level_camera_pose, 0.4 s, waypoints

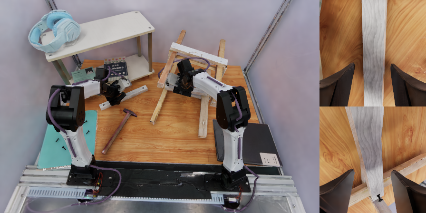R 184 766 656, -4 86 52, 23 -49 84, 60. L -223 814 611, 40 81 44, 50 21 -84, 51. Camera 846, 2 82 57, 100 -3 0
R546692414496586552523451584060 L444704403540581544550521416051

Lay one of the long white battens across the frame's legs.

R545686412494585552522450584060 L444704403540581543550520416052
